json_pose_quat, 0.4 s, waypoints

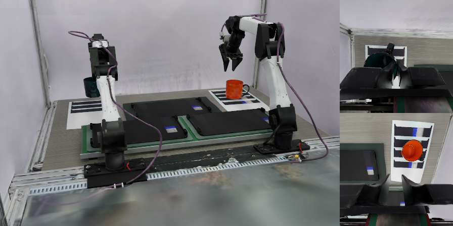R 496 -298 188, 52 1 -86, 0 -100 -1, 37. L 634 318 127, 72 2 -69, 3 -100 1, 8. Camera -914 343 565, 90 -22 -38, -24 -97 0
{"right": {"position": [0.496, -0.298, 0.188], "rotation": [0.003, -0.963, 0.000, -0.269], "gripper": 0.037}, "left": {"position": [0.634, 0.318, 0.127], "rotation": [0.002, -0.919, -0.017, -0.393], "gripper": 0.008}}

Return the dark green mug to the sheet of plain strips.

{"right": {"position": [0.496, -0.299, 0.188], "gripper": 0.038}, "left": {"position": [0.653, 0.322, 0.097], "rotation": [0.000, -0.912, -0.001, -0.410], "gripper": 0.000}}
